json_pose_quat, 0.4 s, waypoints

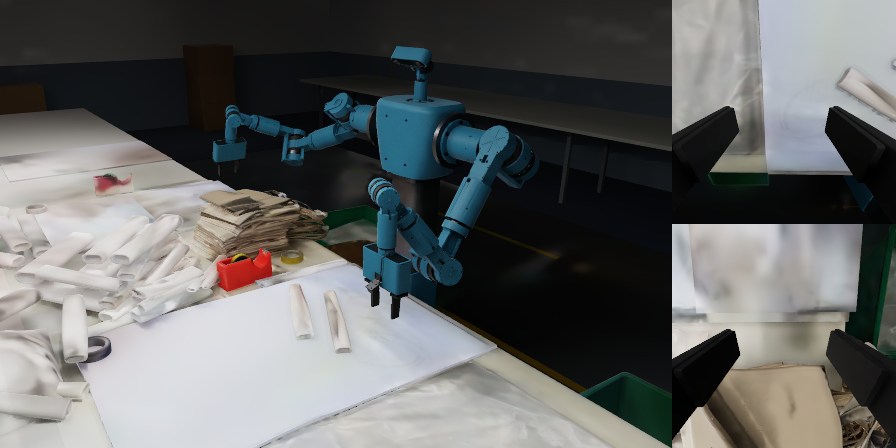R 286 -945 258, -1 -31 -95, -100 1 1, 72. L 464 414 221, -1 0 -100, 1 -100 0, 72. Camera 1339 1476 951, -53 -78 -34, -83 56 0
{"right": {"position": [0.286, -0.945, 0.258], "rotation": [0.114, 0.695, -0.702, 0.109], "gripper": 0.072}, "left": {"position": [0.464, 0.414, 0.221], "rotation": [0.001, 1.000, 0.005, -0.003], "gripper": 0.072}}

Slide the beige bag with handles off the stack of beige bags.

{"right": {"position": [0.291, -0.946, 0.176]}, "left": {"position": [0.465, 0.412, 0.222]}}
